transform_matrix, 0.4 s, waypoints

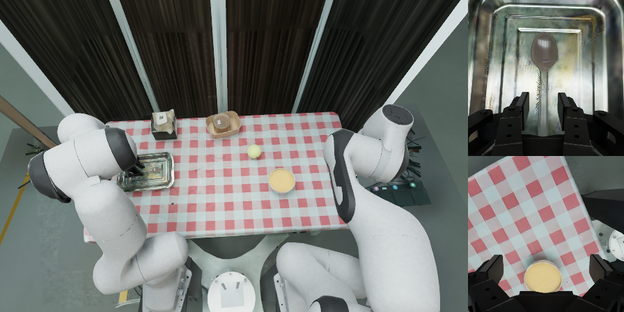R 314 -365 323, 2 1 -100, -94 35 -2, 85. L 427 437 30, 7 -37 -93, -99 -17 -1, 29. Camera -95 -7 1160, 47 2 -88, 4 -100 0
right matrix: -0.345 -0.938 0.024 0.314 -0.938 0.346 0.008 -0.365 -0.016 -0.019 -1.000 0.323; gripper: 0.085
left matrix: 0.154 -0.986 0.069 0.427 -0.913 -0.168 -0.372 0.437 0.378 -0.005 -0.926 0.030; gripper: 0.029

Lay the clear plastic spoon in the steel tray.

right matrix: -0.336 -0.941 0.027 0.313 -0.942 0.337 0.012 -0.365 -0.021 -0.021 -1.000 0.323
left matrix: 0.153 -0.986 0.062 0.424 -0.918 -0.165 -0.361 0.436 0.366 -0.002 -0.930 0.030; gripper: 0.030
